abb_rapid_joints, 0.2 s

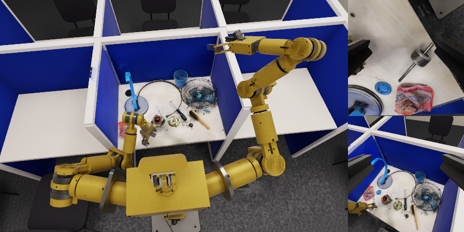R joints 23 83 112 -79 -3 139 -22, 511 -276 786, 71 45 -54, 47 -88 -11, 91. L joints -116 -112 -84 98 21 -119 -75, 374 101 89, 11 -5 -99, -82 55 -12, 90. Camera -176 -34 1444, 46 -3 -89, -10 -100 -2
T_ROB_R: MoveAbsJ [22.8,83.0,112.0,-78.7,-2.9,139.1,-22.2], vmax, fine, tool0;
T_ROB_R: g_MoveTo 91.0;
T_ROB_L: MoveAbsJ [-116.1,-111.5,-83.5,97.9,20.9,-119.2,-74.6], vmax, fine, tool0;
T_ROB_L: g_MoveTo 89.6;

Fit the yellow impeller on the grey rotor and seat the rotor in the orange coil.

T_ROB_L: MoveAbsJ [-115.6,-110.8,-86.2,99.7,21.7,-119.4,-63.0], vmax, fine, tool0;
T_ROB_L: g_MoveTo 90.6;
